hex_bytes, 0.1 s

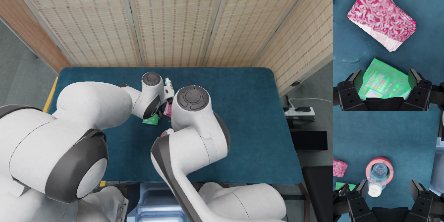R 48 640 156, 0 100 0, 3 0 -100, 62. L -66 847 343, 0 100 1, 38 1 -93, 66. Camera 903, -2 93 37, 100 2 0

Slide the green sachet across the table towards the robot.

80080080080080080044A80D80183280080080037E
